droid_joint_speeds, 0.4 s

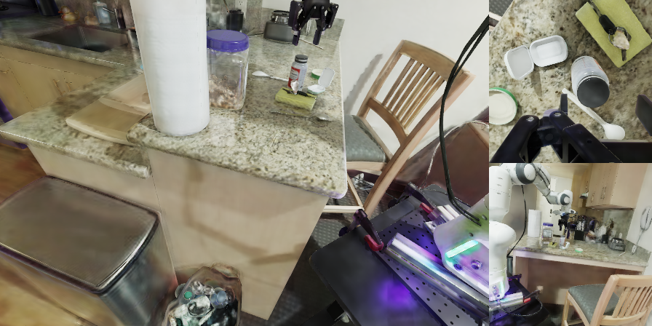R joints 12 7 -3 -105 1 114 12, 592 97 146, 1 2 -100, 10 100 2, 69. Camera 33 631 329, 63 -41 -66, -49 -87 8

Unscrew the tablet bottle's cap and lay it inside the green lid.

[0.00, 0.00, 0.00, 0.00, -0.01, 0.01, 0.00, 0.20]
